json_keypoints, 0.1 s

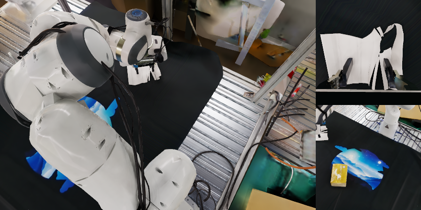R 433 351 14, -1 1 -100, 68 -74 -1, 60. Camera 12 -28 859, 33 25 -91, 55 -83 -3
{"arm": {"points": [434.4, 349.7, 134.3, 406.3, 380.7, 14.8, 460.6, 321.4, 13.7]}}

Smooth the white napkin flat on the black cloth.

{"arm": {"points": [431.1, 347.3, 180.7, 401.6, 375.5, 61.0, 459.2, 320.3, 60.4]}}
